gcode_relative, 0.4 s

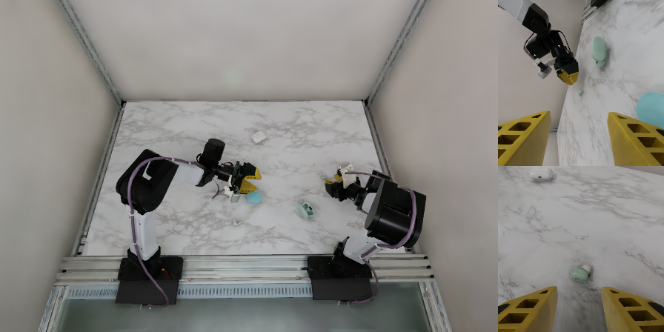R 311 -327 42, 73 45 -51, 54 -84 2, 42. L 267 -41 104, -24 -95 -21, -24 27 -93, 52. Camera -167 -6 951, 51 -1 -86, -1 -100 1

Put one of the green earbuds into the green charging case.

T1 G91 G1 X0.1 Y-0.4 Z-0.7 A0.0 B0.0 C0.0 S40.7
T2 G91 G1 X0.0 Y0.0 Z0.0 A0.0 B0.0 C0.0 S51.3
